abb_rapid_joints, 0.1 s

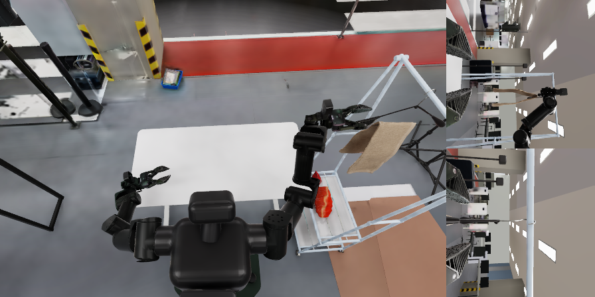R joints -49 -31 -5 -99 -7 53 -71, 461 -675 655, -2 -96 27, -100 2 2, 54. L joints -17 43 -28 -54 70 -33 -94, 414 256 225, 22 -94 26, -97 -23 0, 40. Camera -141 -40 1411, 51 -1 -86, -2 -100 0
T_ROB_R: MoveAbsJ [-49.3,-31.0,-5.0,-99.1,-7.0,52.8,-71.2], vmax, fine, tool0;
T_ROB_R: g_MoveTo 53.9;
T_ROB_L: MoveAbsJ [-16.6,42.6,-28.1,-54.3,70.2,-33.0,-93.8], vmax, fine, tool0;
T_ROB_L: g_MoveTo 40.2;

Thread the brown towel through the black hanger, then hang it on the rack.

T_ROB_R: MoveAbsJ [-47.3,-27.5,-4.3,-102.4,-2.5,53.9,-70.5], vmax, fine, tool0;
T_ROB_R: g_MoveTo 54.7;
T_ROB_L: g_MoveTo 40.4;
